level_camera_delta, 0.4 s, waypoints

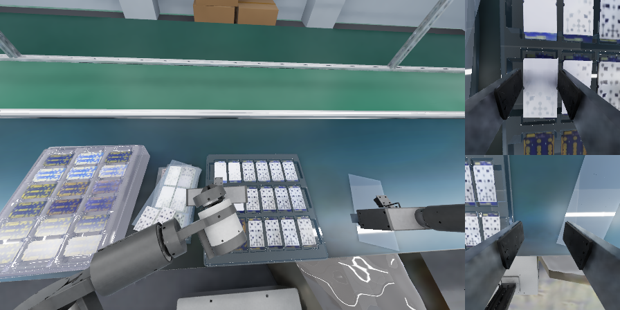R 414 505 140, -1 97 25, 100 0 5, 48. L -2 586 228, 6 93 37, 99 -9 5, 43. Camera 620, 5 83 56, 100 -7 0

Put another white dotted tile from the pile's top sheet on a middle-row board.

R500500500500500500501 L501500500500500500515
